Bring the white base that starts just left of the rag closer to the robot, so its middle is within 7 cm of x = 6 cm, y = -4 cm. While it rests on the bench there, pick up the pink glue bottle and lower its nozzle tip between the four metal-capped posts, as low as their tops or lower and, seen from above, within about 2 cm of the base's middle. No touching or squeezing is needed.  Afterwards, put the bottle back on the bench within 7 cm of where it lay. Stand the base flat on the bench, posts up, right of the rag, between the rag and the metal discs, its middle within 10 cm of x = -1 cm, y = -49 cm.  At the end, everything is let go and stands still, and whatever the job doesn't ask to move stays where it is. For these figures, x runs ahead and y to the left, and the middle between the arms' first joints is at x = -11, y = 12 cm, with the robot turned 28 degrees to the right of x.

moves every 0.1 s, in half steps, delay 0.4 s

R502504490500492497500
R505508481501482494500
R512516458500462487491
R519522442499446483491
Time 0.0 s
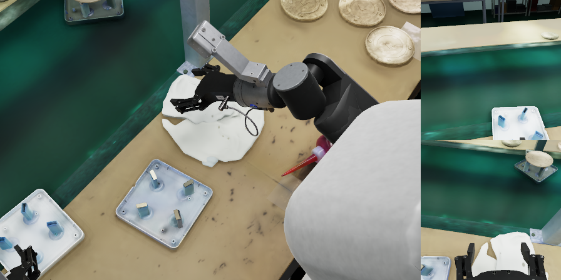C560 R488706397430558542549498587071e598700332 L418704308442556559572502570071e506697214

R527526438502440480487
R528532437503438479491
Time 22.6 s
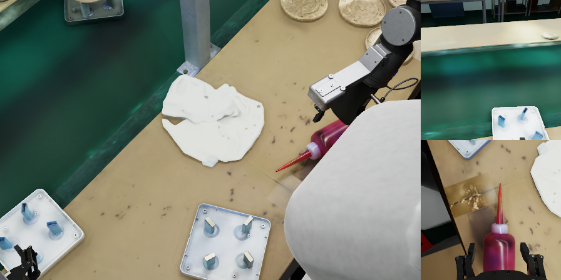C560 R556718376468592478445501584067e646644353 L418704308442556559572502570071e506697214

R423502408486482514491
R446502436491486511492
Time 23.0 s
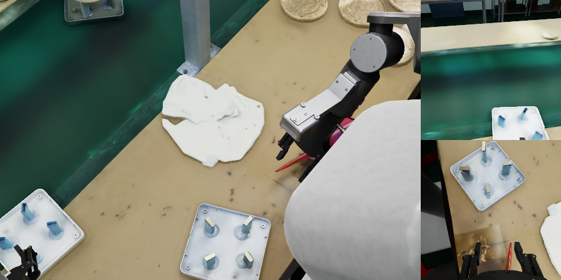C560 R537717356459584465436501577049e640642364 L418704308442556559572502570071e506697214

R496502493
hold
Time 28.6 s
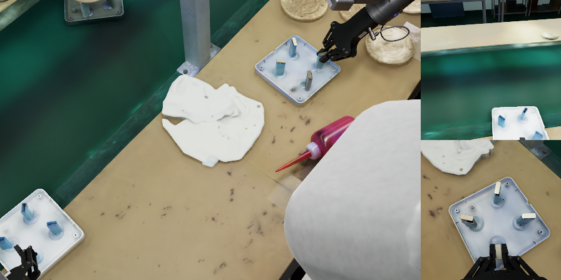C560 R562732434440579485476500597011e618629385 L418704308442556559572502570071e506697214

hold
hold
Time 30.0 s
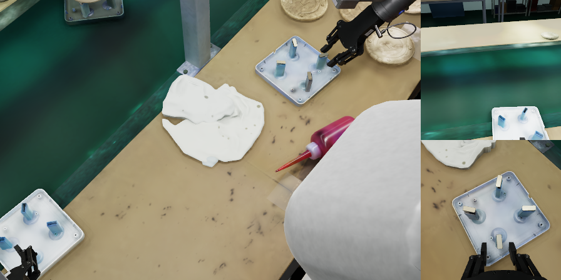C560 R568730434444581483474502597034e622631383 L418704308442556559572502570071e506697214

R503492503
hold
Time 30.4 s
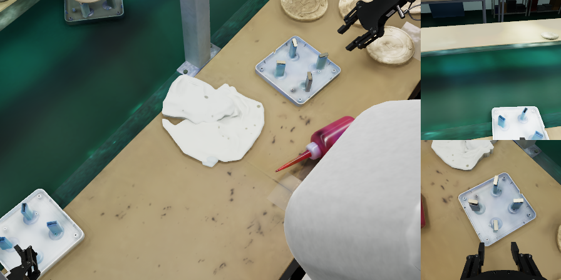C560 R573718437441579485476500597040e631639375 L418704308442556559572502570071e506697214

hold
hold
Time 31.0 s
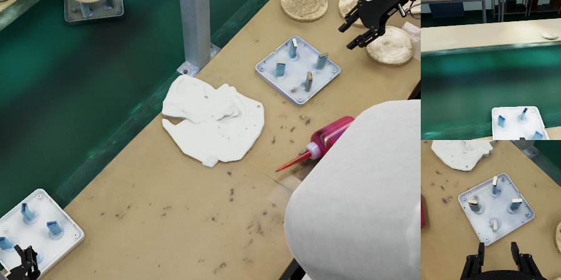C560 R573718437441579486476500597041e631639375 L418704308442556559572502570071e506697214

hold
hold
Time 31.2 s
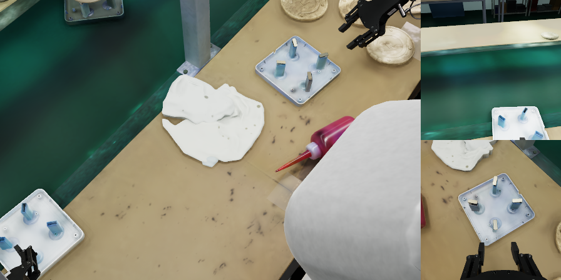C560 R573718437441579485476500597041e631639375 L418704308442556559572502570071e506697214

hold
hold
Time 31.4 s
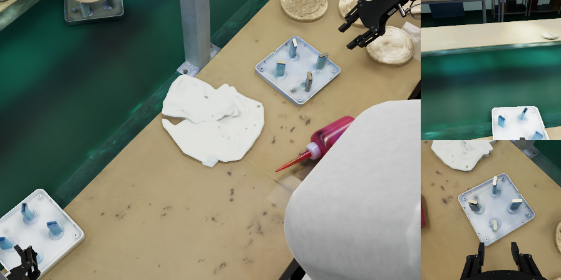C560 R573718437441579486476500597041e631639375 L418704308442556559572502570071e506697214

done
